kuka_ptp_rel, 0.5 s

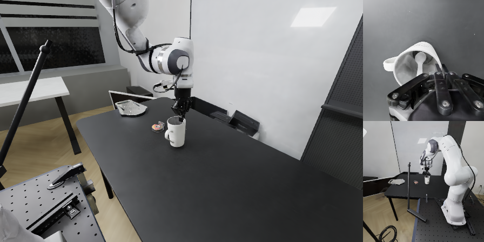R joints 30 44 -12 -94 12 134 92, 635 224 132, -4 0 -100, 98 18 -4, 6. Camera 150 -319 518, 58 66 -48, 75 -66 0

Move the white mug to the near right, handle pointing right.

PTP_REL {A1 0.06, A2 -0.04, A3 -0.09, A4 -0.13, A5 0.06, A6 0.04, A7 -0.04}
GRIP(0.0)
